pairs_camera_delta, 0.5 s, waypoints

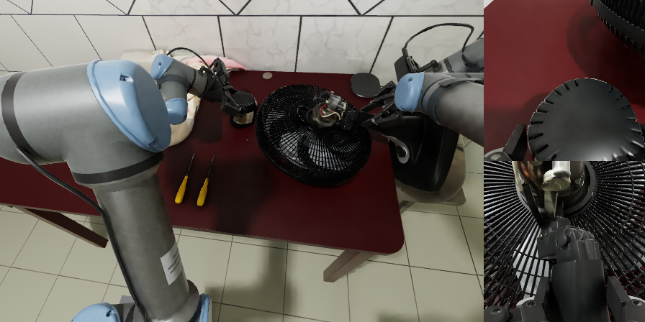R 359 -128 750, -57 34 74, 18 -83 52, 49. L 2 -205 917, 75 18 64, 26 80 -54, 88. Camera 742, -8 -54 -84

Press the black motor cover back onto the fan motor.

R: position x=+0 y=+0 z=+0 grip=-41 | L: position x=+1 y=-1 z=+0 rotation rx=+0.1 ry=+0.1 rz=+0.1 grip=-40
